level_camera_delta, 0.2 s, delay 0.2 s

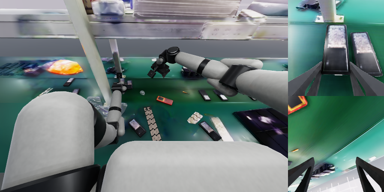R 125 383 606, 13 92 37, -70 -18 69, 80. L -199 524 630, -13 56 82, 99 7 11, 52. Base. Camera 566, 0 72 69, 100 -1 0

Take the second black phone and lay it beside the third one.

R500500500500500500502 L501502500499499499481 B500500500
